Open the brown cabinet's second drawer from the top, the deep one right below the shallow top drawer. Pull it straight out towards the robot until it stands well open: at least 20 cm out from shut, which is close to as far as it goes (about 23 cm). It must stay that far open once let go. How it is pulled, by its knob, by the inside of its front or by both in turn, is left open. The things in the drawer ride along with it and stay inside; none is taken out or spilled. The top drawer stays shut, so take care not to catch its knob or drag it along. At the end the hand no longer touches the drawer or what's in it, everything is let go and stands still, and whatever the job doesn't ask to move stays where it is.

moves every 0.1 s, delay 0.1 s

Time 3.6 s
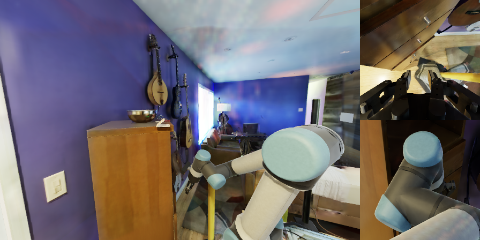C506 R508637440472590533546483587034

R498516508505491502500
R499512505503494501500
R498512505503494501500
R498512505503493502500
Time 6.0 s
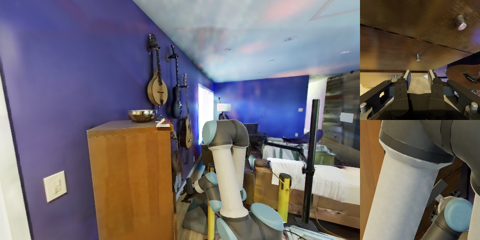C506 R497662458434567533491449586034

R493508503504493502500
R494507503504494502500
R494506502503494502500
R495506502502495501500
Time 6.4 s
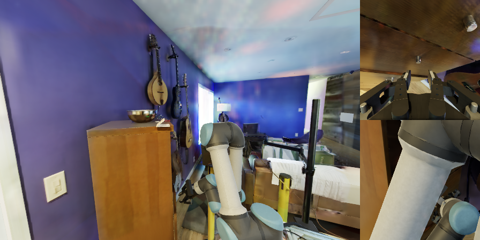C506 R494665459429564531485444582034

R495505501501497500500
R495504501
R495504500
R496504500
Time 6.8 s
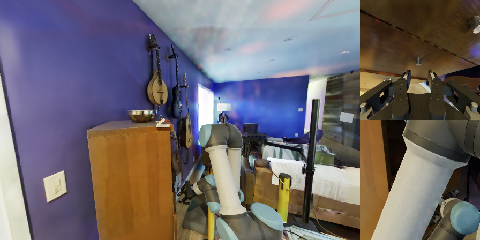C506 R492666460428563529483443580034

R497504500
R497503500
R497503500
R497503499
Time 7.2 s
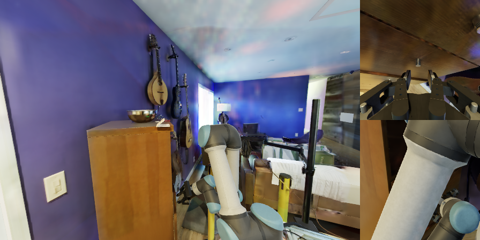C506 R491667460428563529483443580034

R498503499
R498502499
R498502499
R497502499
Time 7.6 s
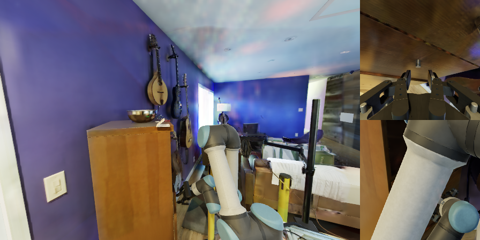C506 R490667460428563529483443580034

R498502499
R498502499
R498502499
R497503499
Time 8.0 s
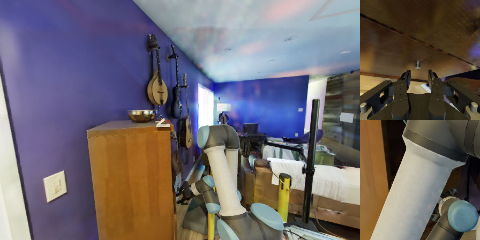C506 R489668460428563529483443580034

R497502499
R498503499
R498502499
R499502499
